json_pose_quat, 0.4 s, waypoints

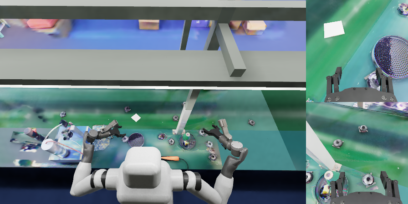R 369 -436 218, 76 32 -57, 37 -93 -3, 72. L 388 215 74, 42 -66 -62, -84 -54 1, 70. Camera -88 -41 1282, 53 1 -85, 2 -100 0
{"right": {"position": [0.369, -0.436, 0.218], "rotation": [0.101, -0.871, -0.159, -0.455], "gripper": 0.072}, "left": {"position": [0.388, 0.215, 0.074], "rotation": [0.213, 0.791, -0.430, 0.379], "gripper": 0.070}}

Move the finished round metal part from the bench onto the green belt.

{"left": {"position": [0.373, 0.212, 0.070], "rotation": [0.235, 0.739, -0.550, 0.311], "gripper": 0.072}}
